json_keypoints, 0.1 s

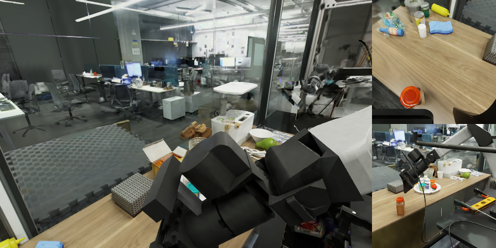R 445 287 144, 61 41 -68, 55 -83 0, 70. Camera 300 416 472, 63 -69 -36, -75 -66 -2
{"arm": {"points": [372.0, 238.2, 224.9, 420.6, 324.4, 143.7, 470.2, 249.9, 143.5]}}

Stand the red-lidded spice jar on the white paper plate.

{"arm": {"points": [369.0, 256.4, 227.2, 415.1, 343.8, 145.7, 466.7, 270.4, 145.5]}}
